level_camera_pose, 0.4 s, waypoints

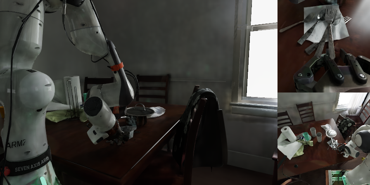R -113 412 849, 15 72 68, 98 -1 -21, 35. Camera 430, -1 20 98, 100 5 0
R472603462515572568598499479035

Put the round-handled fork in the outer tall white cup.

R471605463514572568598500480035
